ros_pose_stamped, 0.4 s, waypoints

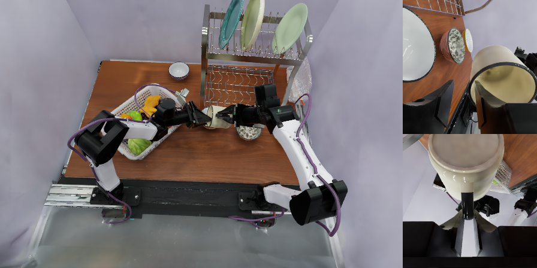R 265 -113 255, 36 61 -71, -90 4 -43, 14. L 310 -64 148, 40 -90 -19, -22 -30 93, 32. Camera -158 -35 916, 46 0 -89, 3 -100 2
right_pose: {position: {x: 0.2653, y: -0.1134, z: 0.2554}, orientation: {x: -0.688, y: 0.616, z: 0.074, w: 0.376}}
right_gripper: {position: 0.0140}
left_pose: {position: {x: 0.3105, y: -0.0642, z: 0.1480}, orientation: {x: 0.772, y: 0.033, z: 0.233, w: 0.591}}
left_gripper: {position: 0.0318}

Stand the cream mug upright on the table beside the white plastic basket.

right_pose: {position: {x: 0.2652, y: -0.1133, z: 0.2555}, orientation: {x: -0.688, y: 0.616, z: 0.074, w: 0.376}}
right_gripper: {position: 0.0005}
left_pose: {position: {x: 0.3135, y: -0.0737, z: 0.1575}, orientation: {x: 0.760, y: 0.022, z: 0.241, w: 0.603}}
left_gripper: {position: 0.0309}
